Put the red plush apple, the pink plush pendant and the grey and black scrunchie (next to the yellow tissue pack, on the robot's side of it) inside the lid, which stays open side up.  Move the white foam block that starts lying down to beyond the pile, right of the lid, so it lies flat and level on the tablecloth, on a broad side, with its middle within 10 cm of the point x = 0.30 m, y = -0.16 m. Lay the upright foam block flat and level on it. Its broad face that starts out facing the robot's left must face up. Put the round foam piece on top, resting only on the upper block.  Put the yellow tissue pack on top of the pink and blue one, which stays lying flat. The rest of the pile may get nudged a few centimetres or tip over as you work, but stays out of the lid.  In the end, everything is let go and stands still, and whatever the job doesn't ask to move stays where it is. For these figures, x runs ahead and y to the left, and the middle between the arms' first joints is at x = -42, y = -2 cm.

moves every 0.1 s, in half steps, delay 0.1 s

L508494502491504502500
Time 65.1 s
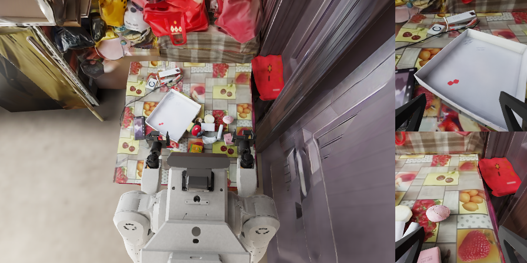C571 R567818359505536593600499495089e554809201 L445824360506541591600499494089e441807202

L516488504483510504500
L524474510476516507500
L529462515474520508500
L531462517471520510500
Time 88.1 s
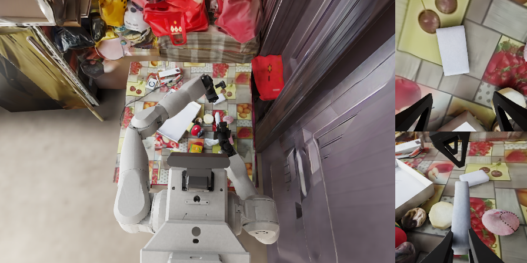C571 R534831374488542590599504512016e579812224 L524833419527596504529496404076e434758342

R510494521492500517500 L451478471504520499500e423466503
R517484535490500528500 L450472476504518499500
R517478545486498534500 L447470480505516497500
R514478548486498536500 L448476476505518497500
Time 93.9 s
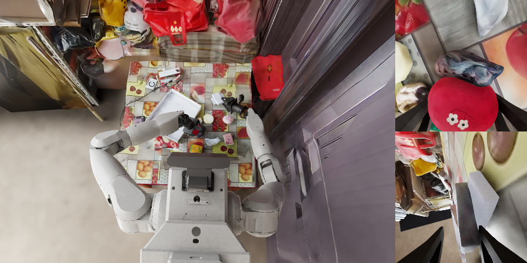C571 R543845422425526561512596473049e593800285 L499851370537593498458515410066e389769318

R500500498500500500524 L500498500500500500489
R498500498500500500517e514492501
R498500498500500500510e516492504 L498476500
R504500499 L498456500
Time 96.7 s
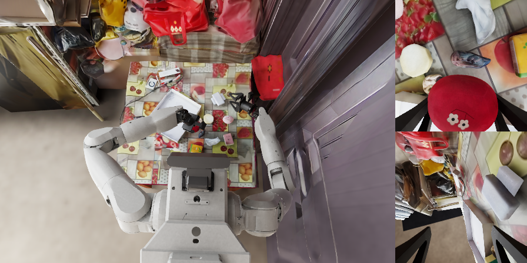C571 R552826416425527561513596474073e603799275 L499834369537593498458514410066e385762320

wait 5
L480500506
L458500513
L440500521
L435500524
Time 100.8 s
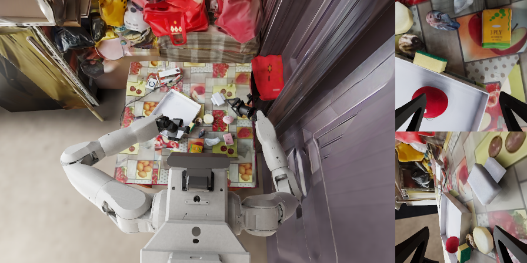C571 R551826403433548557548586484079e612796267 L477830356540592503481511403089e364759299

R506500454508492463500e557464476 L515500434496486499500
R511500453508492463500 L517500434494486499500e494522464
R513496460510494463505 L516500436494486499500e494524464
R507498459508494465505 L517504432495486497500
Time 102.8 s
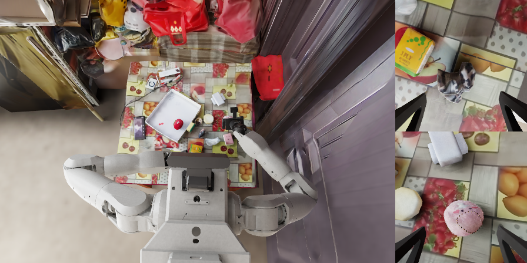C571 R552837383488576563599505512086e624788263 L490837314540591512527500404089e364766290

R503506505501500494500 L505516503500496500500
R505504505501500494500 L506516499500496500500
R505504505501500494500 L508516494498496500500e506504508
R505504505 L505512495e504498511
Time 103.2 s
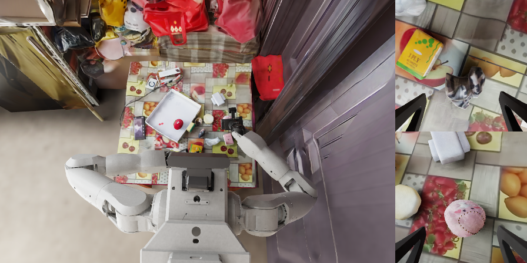C571 R552838384490577564599501514086e624787264 L491840316540591514531501405089e365767291

R503502505 L502506498
R502502502 L503498505
R502502502
R504502501
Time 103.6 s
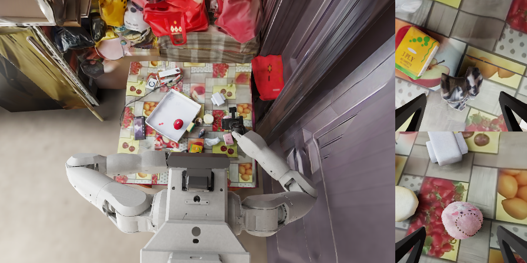C571 R552838384491577564599501513086e624788265 L491841315540591513531500405089e365767292

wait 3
R500520508 L502520500
R500536518 L503540503
R499548522 L505552503
R493544523 L505556495
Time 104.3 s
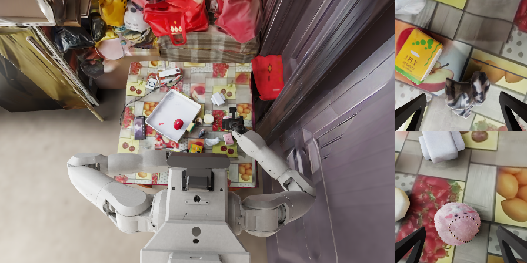C571 R553844386492577563599499513086e622789266 L492846317540591515531502405089e367768292

R494536519 L506544493
R496528518 L505534495
R497516512 L503522497
R496510509 L503518497e505514489
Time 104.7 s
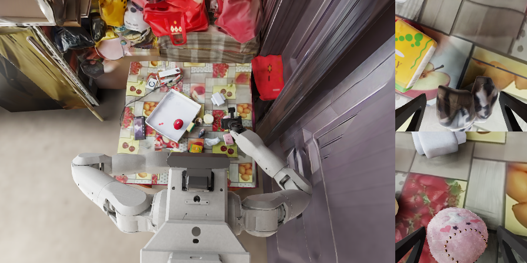C571 R553851389492577563599499513086e619790268 L493852317540591514531501405089e369771292

R497502505502500502464 L501510496498500500460e501510488
R495500503500500502464 L500508492498500500460
R498500500500500500477 L499504494498500500464
R498500500500498500489 L497502497498500500484
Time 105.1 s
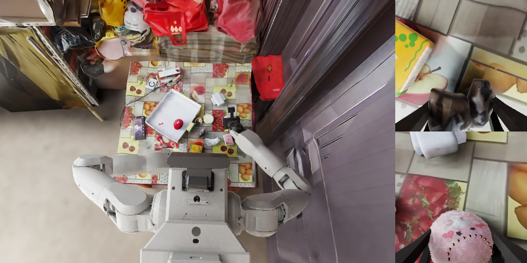C571 R552851390492577563599500513062e619791268 L494853317541590514531501405055e369773291

R498498502500498500489 L497502497498500500485
R500498502500500500489 L497504497500500502485
R500478500502494500490 L497484497
R498460498500488500490 L497462497
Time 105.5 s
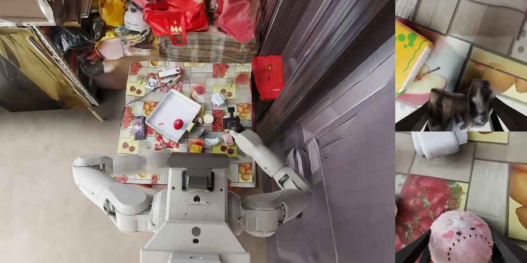C571 R552851390491577563599500514062e620790268 L493854316540591514531501405055e369772291

R499440496500482500490 L497442497
R508426502502482500490 L499428504
R507436504502484500490 L497440505
R508452502502488498490 L495456503
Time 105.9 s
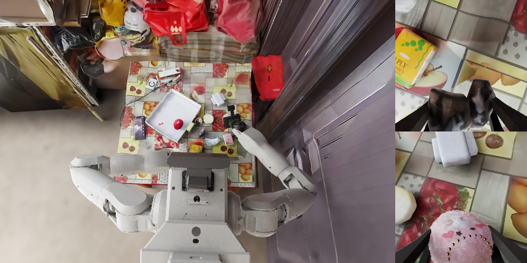C571 R552839389483576562597501526062e625785269 L494842316540591513531500405055e367770291

R502476498500494498490 L496478501
R499490496 L498490500
R495498497 L498496502
R495500497 L500496502
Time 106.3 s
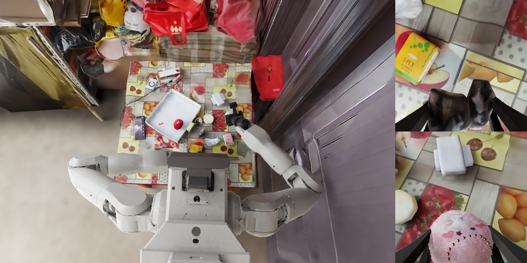C571 R553836390482576562596499528062e627782270 L493840315540591513531500405055e366769291

R497502497 L500496502
R497500497 L500496502
R497500497
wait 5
L487498520
L475496539
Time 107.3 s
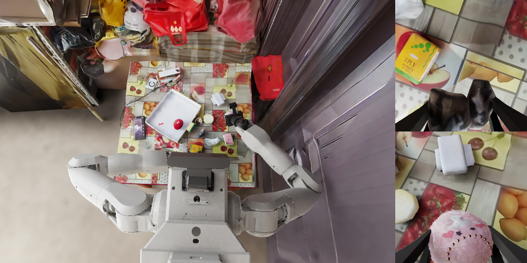C571 R553836390482576562596499528062e627782270 L493839315540591512530499405055e366767292

L463498555
L459502563
Re510486510 L463504557
Re512482511 L464502558
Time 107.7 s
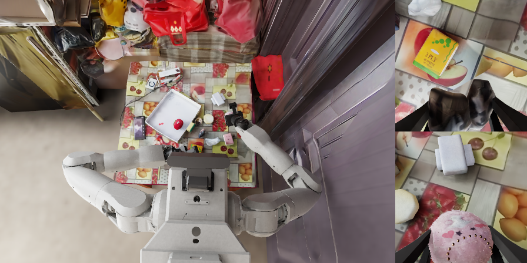C571 R552837389481577561596500529062e627782270 L487838326541591512530500405055e363762293

R503498503 L464502558
R511486513 L463502557
R506494508 L461504555
R499506496 L461504555
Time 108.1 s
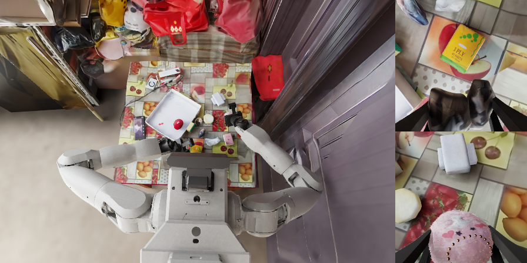C571 R552835390482576562596500529062e628781271 L481838336541590513530500405055e361757294

R497508493e508486508 L463504555
Re510486510 L463504555
R503496503 L463504553
R504490509 L463504553
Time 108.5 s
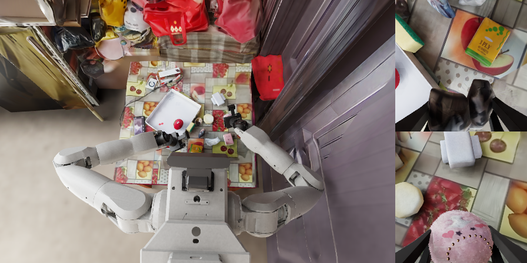C571 R551837388481577561596501529062e629779272 L474838346541590513530500405055e359753295

R480498508500496500490 L463504555
R456504506498492500490 L463502555
R442500512500488500490 L463502553
R431498513500486502490 L461504553
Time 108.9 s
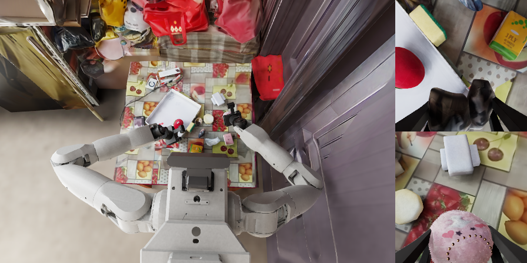C571 R547836391480576561595499533062e627780275 L468838356541590513530500405055e358750297

R435500514500486502490 L463504553
R441502515500488502490e478500542 L463504553e502500500
R441500515498488500490e480496545 L463504555e502502500
R441496517500488500490 L463506553
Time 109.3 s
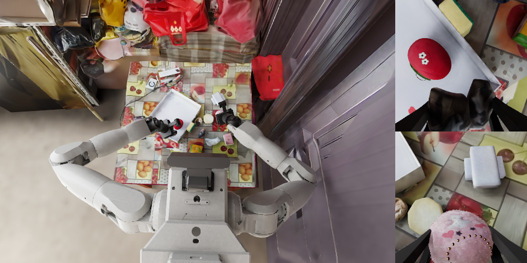C571 R535837392474577558591500541062e622782282 L461837368541590514530501405055e358749298

R440492519502488502490 L465510545
R439498515500488502490 L466506550
R440504511498488500490 L467502554
R438504511498486500490e473494545 L469504555
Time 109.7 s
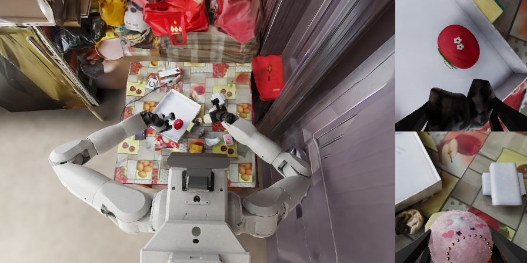C571 R525836397469576557588500548062e617782289 L453838376540591513531500405055e359748299

R435500514498486500490e475490548 L472510553
R442494520500488500490 L472518551
R444490522502490502490 L479536540
R439498515500488500490 L486552528e521532509
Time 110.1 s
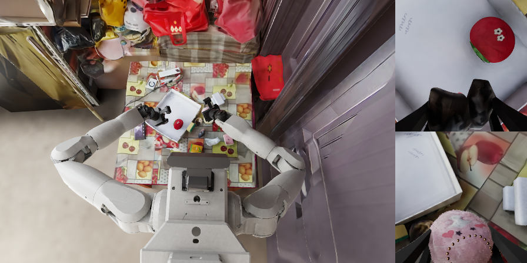C571 R513835400464576555584500555062e611782297 L447840387540590515532501405055e361749302

R438506511498486500490e470488544 L495558511e521538505
R436504510498486500490e471484547 L501566496
R441496517500488500490 L503552488
R443488524502490502490 L504534493
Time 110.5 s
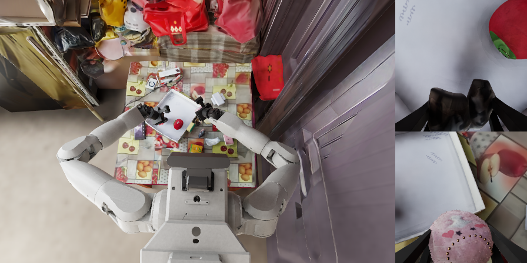C571 R502837401461577550578500562062e605781304 L446850388540591514531500405055e364753303

R441496517502488500490 L502514498500500500536
R440506511500486500490 L502506502500500500536
R441516509498486500490e464482543 L502502500500502500527
R446520512500486500490e464482543 L502502500500502500507
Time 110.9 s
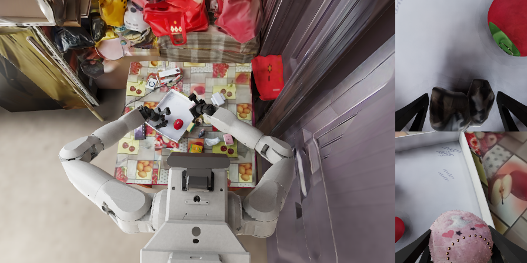C571 R491837404456577547573500569062e598780310 L446852387540591513531500405088e364754303

R460528516500488500490 L498472500
R470536516502490500490 L495444497
R486530507500494500490 L496452499
R494532499 L489446504
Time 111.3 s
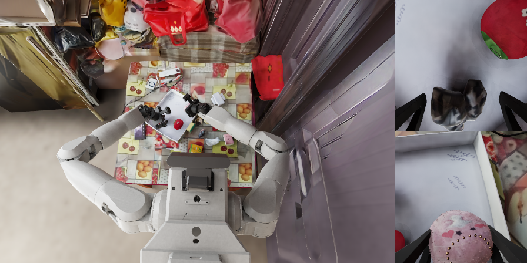C571 R485843407453577544568499573062e593779315 L447844387541590513530500404089e363752302

R497536497 L489442495
R498536498 L492444490
R498530491 L513466480500504500500
R496520491 L531486470500510502500e499506494
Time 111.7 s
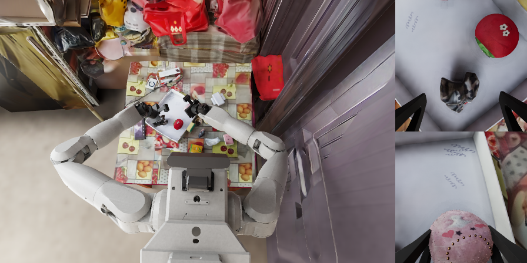C571 R485847407453576544568500573062e591779315 L445835387540591514530501405089e360748301

R497510495500498500529 L545500457500514502500e503512497
R498506498500498500529 L549510447498514502500
R498504498500500500521 L549512447498512502500
R500504498 L549508454498512502500
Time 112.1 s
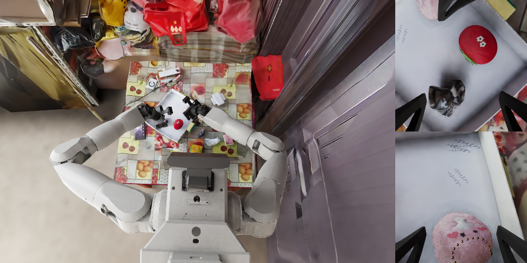C571 R484849407452576544567500574089e591780315 L453835379540591510523501403089e360749300

R504478491e517484506 L549506456500512502500
R509450488e532476505 L549508456500514502500
R515428481498496500500 L549508454500514500500
R531422491 L547508455498514502500
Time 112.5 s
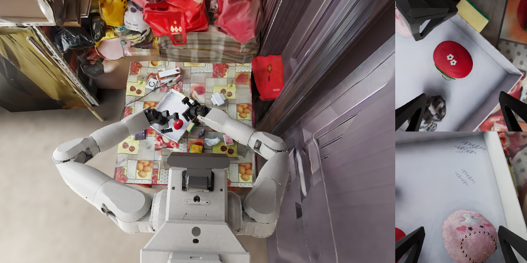C571 R484842403451577542566501575089e594777315 L462835372539592507515502401089e361750302

R530454496 L531506470498508502500
R536486486497496493500 L533504471500508502500
R545500473494492490500 L537504463500510502500
R550502462490488490500 L547504457500512500496
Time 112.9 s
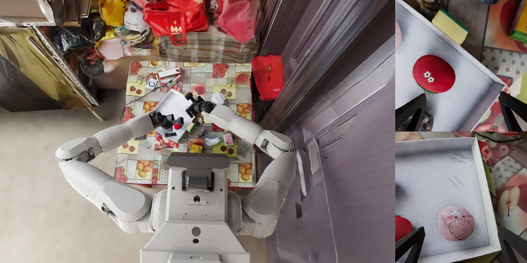C571 R490834402452578541565500576089e602772315 L468836366538592505509502400089e363752303

R558496472492490488500e549452503 L552506452498514500500
R564492481494492488500e548446507 L549506454500514502500
R562484489496492491500 L547506455500514502500
R558486488496490491500 L551504454500514502500
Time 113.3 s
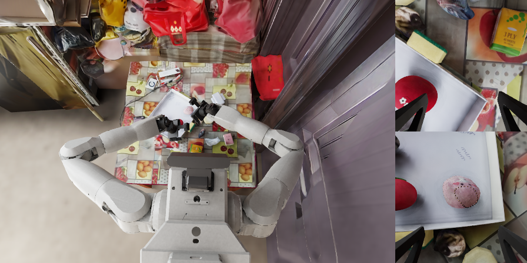C571 R500834396455583533559500581089e610765315 L477837357538593501500501400085e366754306

R559498483494490488500 L549504456500512502500
R560506479492490488500 L549504454500512502500e523526509
R559502483494490488500e535456500 L549504456500514500500e524528510
R559508483492490488500e530456503 L550510452498514502500
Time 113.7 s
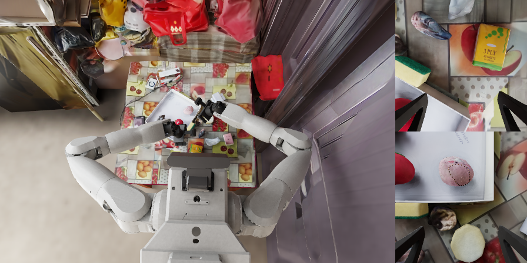C571 R511835392459588526552499585089e616758315 L485837351536593500493503400085e370757308

R556506488492490488500 L548514451498514502500
R536496502498494491500 L534508469498510502500
R526508502497494493500 L528510476498510500500
R522522495495492493500 L521518478500508502500
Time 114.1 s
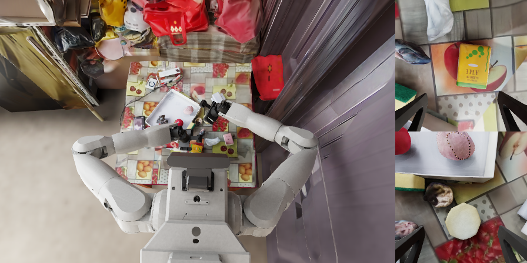C571 R518835391463590521547499588089e619753315 L493839344536593496485501401085e374761311

R524530493494494490500 L522520476500508502500e518526500
R515522495495496493500e497510497 L521514480500508500500e517524498
R503516497e492516498 L515518487
R498516500498498498500 L507522489498504502500
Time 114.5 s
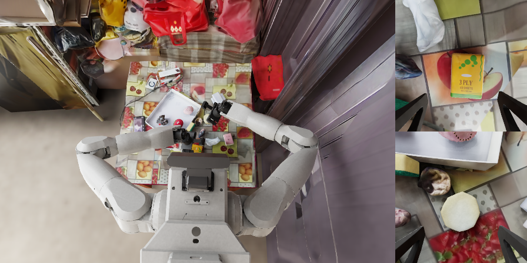C571 R521838391466592518544498590089e619753316 L496841340535594494481501402085e377763311

R500526492495496497500 L505520495
R499522494497496497500 L507518497500504502500
R498516500498498498500 L508518494
R500516500498498498500e490516500 L506518493500504500500e508520492
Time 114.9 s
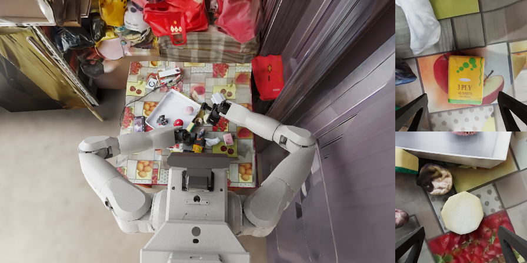C571 R521843389468594515542500591089e617754316 L496844340534594494479501402085e378765311

R500512500e493516496 L505512495e507520489
R501510496 L502510492
R503514488 L502508492
R502510490 L501504496
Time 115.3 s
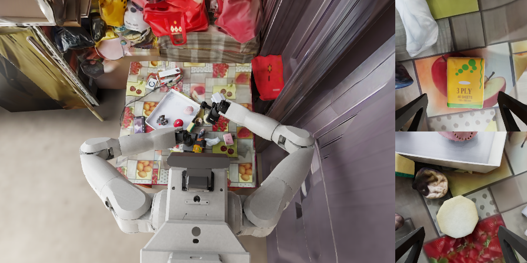C571 R521843391468593516541499591089e616756316 L497846340534594494478501402085e379767310

R503506497 L501504496
L501504496
hold
hold
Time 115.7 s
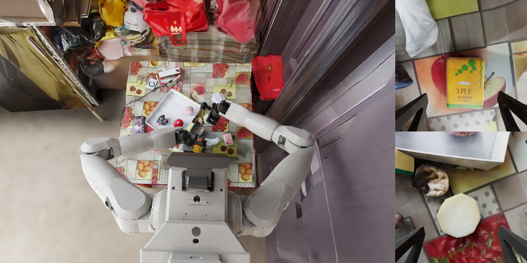C571 R521844391468594515541499591089e616756316 L497846340534594494478501402085e379767310

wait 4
R496522501 L507520495500502500500
R491542502 L514538493500504500500
R487552501 L515544489
R484552496 L515540487498504500500
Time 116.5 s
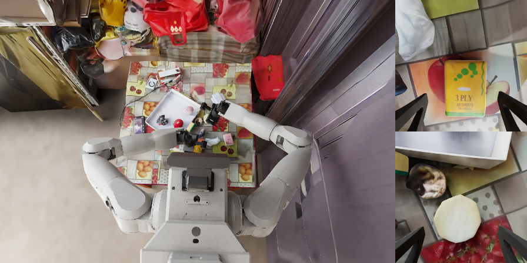C571 R520850391468594514541500591089e614758316 L499851339534594492476501403085e381769310

R490532500e481530494 L508526494
R493516505e489524493 L504516501e507522485
R498508502500500500460 L502506502502500500460e504518484
R502508498498500500460 L500504498500498500460
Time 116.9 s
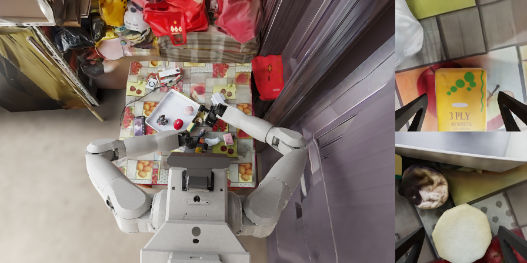C571 R519855390468594514541500591076e611763316 L500855339534594493475502403071e383772310

R502500502500500500472 L500504492498500500463
R500500502502500500488 L500500498500500500483
R500498502502500500488 L500498502500500500484
R500498502500500500488 L500498500500500500484
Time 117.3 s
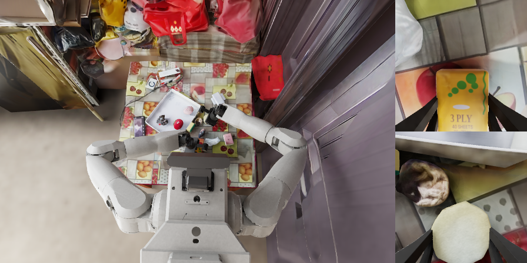C571 R519855390468594514541501591060e611762316 L500855338534594492475501403051e383773309

R500478502 L500476502
R500460500 L500454500
R502438502 L498432502
R503426505 L496416507
R509440506 L493430511
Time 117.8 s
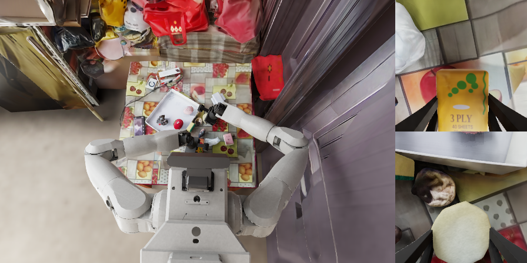C571 R518846390468594514541500591061e613760316 L500845337533594491474500403051e382770310

R508456502 L494448507
R502478498 L497474503
R501492496 L496490499
R501502494
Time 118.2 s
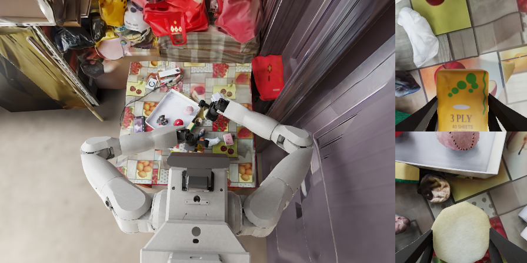C571 R519839392468594515541499591061e615756317 L500838338534594492475501403051e380767311

R501502494
hold
hold
hold
